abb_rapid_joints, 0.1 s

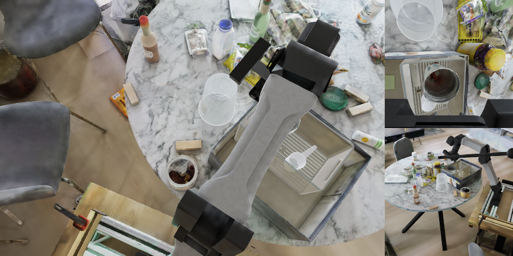R joints -10 122 133 -80 -1 -80, 456 -118 214, 35 -4 -93, 88 -32 35, 37. Camera 143 -5 749, 32 14 -94, 39 -92 0
MoveAbsJ [-9.8,122.1,132.6,-79.9,-1.4,-80.5], vmax, fine, tool0;
g_MoveTo 36.9;

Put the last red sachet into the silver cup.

MoveAbsJ [-9.8,121.4,131.9,-79.9,-1.1,-80.4], vmax, fine, tool0;
g_MoveTo 38.2;
